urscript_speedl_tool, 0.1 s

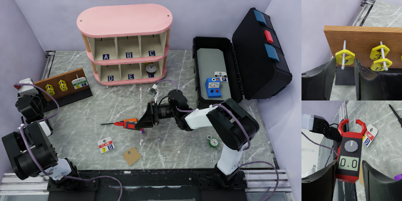R -39 835 395, -98 16 -7, 10 83 56, 38. L -493 828 528, -42 19 89, 91 0 42, 28. Camera 961, 2 85 52, 100 -2 0

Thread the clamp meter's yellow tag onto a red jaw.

speedl(in_tool([0.000, 0.000, 0.000, 0.00, 0.00, 0.00]), a=5) # right
rq_move(255) # right
speedl(in_tool([-0.006, -0.001, -0.025, 0.00, 0.00, 0.00]), a=5) # left
rq_move(255) # left
